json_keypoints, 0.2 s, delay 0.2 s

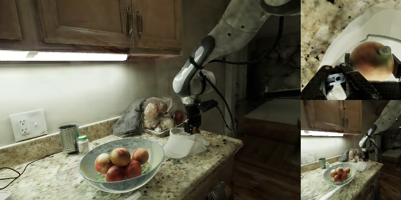R 545 -345 56, -4 -1 -100, 18 98 -2, 64. Camera 319 400 380, 52 -84 -17, -85 -52 -7
{"arm": {"points": [550.4, -343.4, 175.6, 537.8, -385.8, 56.4, 552.5, -303.5, 55.0]}}

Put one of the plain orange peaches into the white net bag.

{"arm": {"points": [553.0, -348.0, 149.8, 545.9, -388.7, 29.7, 559.8, -306.9, 29.9]}}
